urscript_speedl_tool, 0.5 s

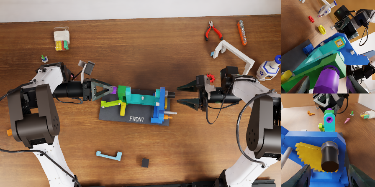R 146 772 296, -98 17 6, 7 4 100, 45. L -105 776 321, 99 13 8, 16 -82 -54, 43. Camera 906, 1 93 36, 100 -1 0

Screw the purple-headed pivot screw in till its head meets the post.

speedl(in_tool([0.000, 0.000, 0.000, 0.00, 0.00, 0.00]), a=5) # right
rq_move(132) # right
speedl(in_tool([-0.001, 0.000, 0.000, -0.01, 0.01, -1.91]), a=5) # left
rq_move(136) # left
